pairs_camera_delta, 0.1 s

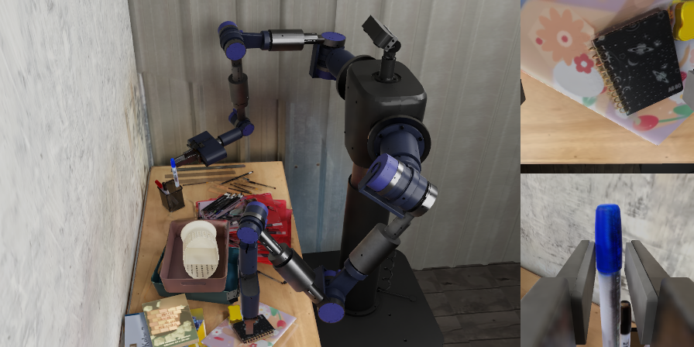R -306 -41 2021, -83 43 -36, -55 -52 65, 16. L -34 398 1527, -2 81 58, -10 -58 81, 90. Camera 1333, 0 -83 -56

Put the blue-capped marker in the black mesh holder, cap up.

R: position x=+0 y=+0 z=+0 rotation rx=+0.0 ry=-0.1 rz=+0.1 grip=-8 | L: position x=+2 y=+2 z=+1 rotation rx=+0.0 ry=+0.0 rz=-0.1
